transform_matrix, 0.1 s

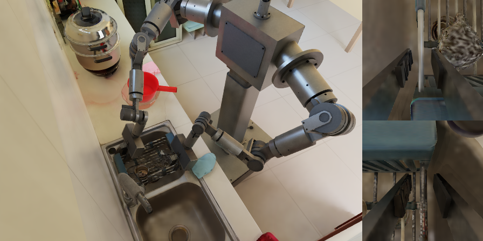R 716 -115 -39, 46 -9 -88, -19 -98 0, 29. L 548 100 -29, 41 -9 -91, -20 -98 0, 26. Base. Camera 899 628 1228, -36 -48 -80, -80 60 0
right matrix: 0.868 -0.193 0.458 0.716 -0.172 -0.981 -0.089 -0.115 0.467 -0.001 -0.884 -0.039; gripper: 0.029
left matrix: 0.890 -0.196 0.412 0.548 -0.176 -0.981 -0.087 0.100 0.421 0.005 -0.907 -0.029; gripper: 0.026
base: 0.000 0.000 0.000

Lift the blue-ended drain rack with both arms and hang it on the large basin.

right matrix: 0.868 -0.193 0.458 0.717 -0.171 -0.981 -0.090 -0.115 0.467 -0.001 -0.884 -0.040; gripper: 0.028
left matrix: 0.890 -0.196 0.412 0.549 -0.176 -0.981 -0.087 0.100 0.421 0.005 -0.907 -0.030
base: 0.000 0.000 -0.001
